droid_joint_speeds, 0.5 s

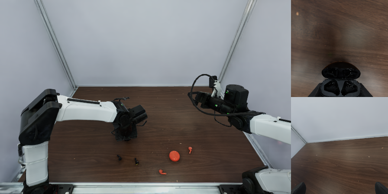R joints 18 66 35 18 -13 21, 357 -250 225, 84 49 -23, 38 -84 -40, 95. L joints -58 113 79 -50 -15 -68, 245 98 40, 28 5 -96, 20 -98 1, 50. Camera -173 -3 655, 77 1 -64, 0 -100 -1

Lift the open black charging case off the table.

[0.00, 0.00, 0.00, 0.00, 0.00, 0.00, 0.00, 0.01, 0.09, 0.02, 0.01, 0.02, 0.05, 0.49]
